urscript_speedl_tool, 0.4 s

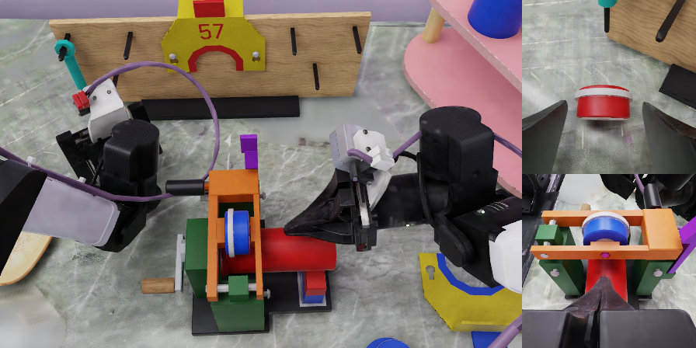R 35 540 248, -99 16 -4, -4 1 100, 0. L -255 669 462, -49 25 83, 86 1 51, 79. Camera 706, -1 86 51, 100 1 0

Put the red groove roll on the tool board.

speedl(in_tool([0.000, 0.000, 0.000, 0.00, 0.00, 0.00]), a=5) # right
rq_move(255) # right
speedl(in_tool([0.001, -0.001, 0.000, 0.00, 0.00, 0.00]), a=5) # left
rq_move(22) # left
